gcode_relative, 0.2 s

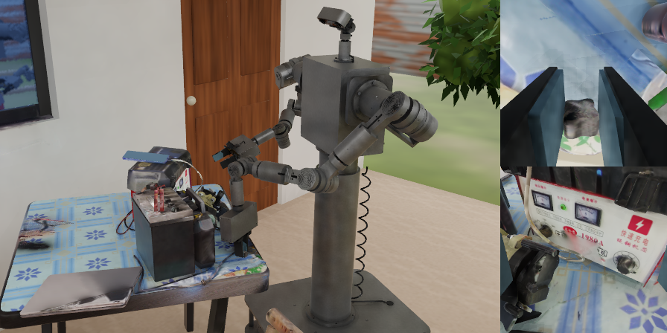R 321 -388 195, 93 5 -38, 5 -100 0, 82. L 405 113 56, -5 6 -100, -79 -61 0, 17. Camera 943 1678 956, -32 -88 -34, -94 34 0

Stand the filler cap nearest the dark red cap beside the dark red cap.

T1 G91 G1 X0.0 Y0.0 Z0.0 A0.0 B0.0 C0.0 S82.0
T2 G91 G1 X-0.1 Y-1.1 Z2.8 A-6.3 B-4.2 C-0.2 S3.6
